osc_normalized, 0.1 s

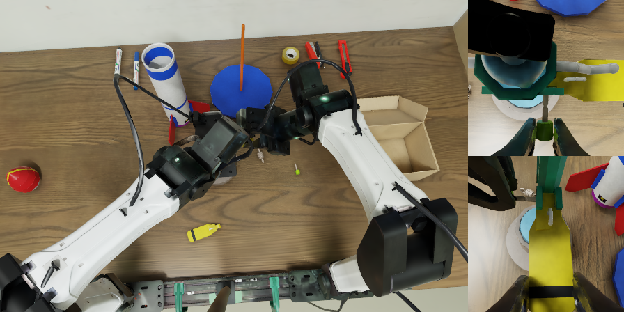R 329 -74 185, 9 70 -71, 99 -2 10, 29. L 294 1 186, 49 -13 -86, -5 -99 13, 10. Camera 54 -25 835, 34 -2 -94, -7 -100 0

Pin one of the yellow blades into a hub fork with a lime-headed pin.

[0.000, 0.000, 0.000, 0.000, 0.000, 0.000, 1.00, 0.003, 0.003, -0.002, 0.000, 0.000, 0.000, 1.00]
